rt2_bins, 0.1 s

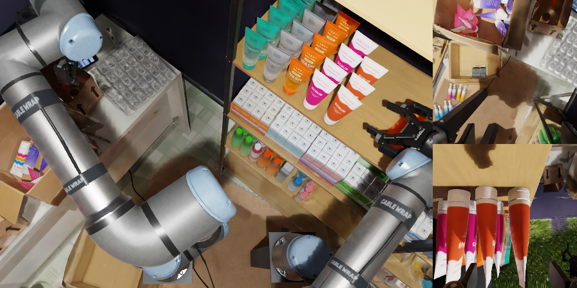R 305 -325 681, 64 68 -35, -73 69 -1, 77. L 454 391 641, -7 8 -99, 96 -25 -9, 88. Camera -12 64 1463, 31 -1 -95, -1 -100 1

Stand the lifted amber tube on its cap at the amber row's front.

0 128 128 128 128 128 128 0 128 128 128 128 128 128 0
